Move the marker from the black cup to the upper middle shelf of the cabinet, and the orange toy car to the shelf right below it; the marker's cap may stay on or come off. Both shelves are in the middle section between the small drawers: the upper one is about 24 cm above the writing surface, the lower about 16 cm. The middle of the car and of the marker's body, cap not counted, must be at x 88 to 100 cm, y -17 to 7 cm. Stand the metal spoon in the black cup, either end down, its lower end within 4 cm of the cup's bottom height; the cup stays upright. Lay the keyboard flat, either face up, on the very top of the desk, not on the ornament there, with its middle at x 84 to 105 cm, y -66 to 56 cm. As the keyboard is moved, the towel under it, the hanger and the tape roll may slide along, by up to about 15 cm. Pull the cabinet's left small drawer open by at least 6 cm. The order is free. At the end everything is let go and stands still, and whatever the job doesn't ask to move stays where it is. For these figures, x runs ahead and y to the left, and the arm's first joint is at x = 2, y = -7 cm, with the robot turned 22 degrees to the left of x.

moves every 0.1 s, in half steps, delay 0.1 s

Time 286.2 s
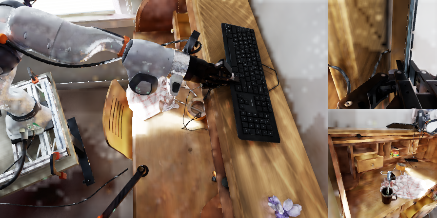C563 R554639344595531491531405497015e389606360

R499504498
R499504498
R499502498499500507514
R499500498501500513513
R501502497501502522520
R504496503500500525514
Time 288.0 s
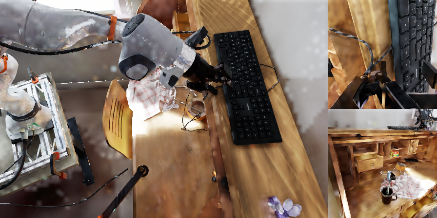C563 R542643339576564487563423489058e378598360

R401484519498492497511
R419488520497492495500
R447490520496492493500
R470494519496492493500
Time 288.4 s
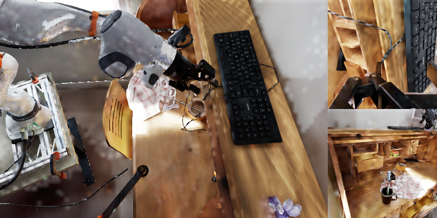C563 R530642340575564487563424488070e368592360

R485494518496492493500
R495492516496492493500
R499490514496492493500
R500488516496492493500
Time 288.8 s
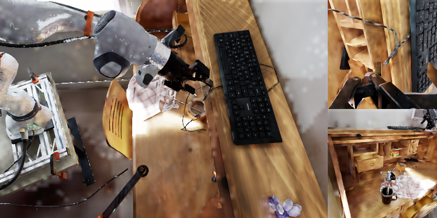C563 R528642340576564488563423488070e366591361

R499490514496492493500
R499492510497494495500
R498496505
hold
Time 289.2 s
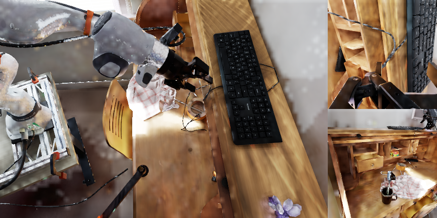C563 R528641342578562489561421491070e365591361

hold
hold
hold
hold
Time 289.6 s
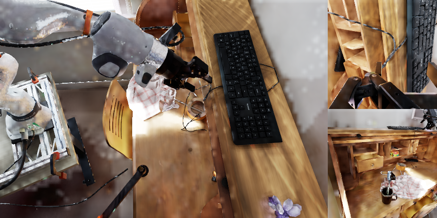C563 R528641342578562489561421492070e365591361

hold
hold
hold
hold
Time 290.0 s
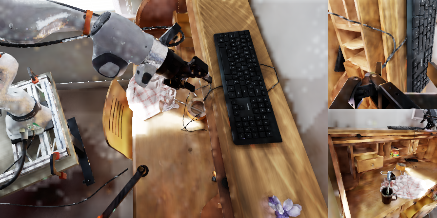C563 R528641342578562489561421492070e365591361

hold
hold
hold
hold
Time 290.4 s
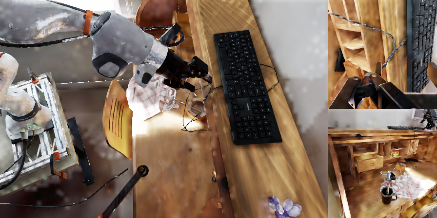C563 R528641342578562489561421492070e365591361

hold
hold
hold
hold
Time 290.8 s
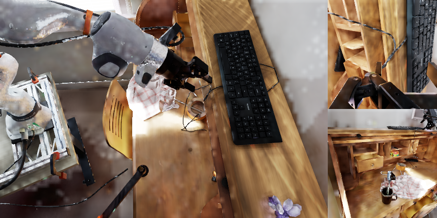C563 R528641342578562489561421492070e365591361

done
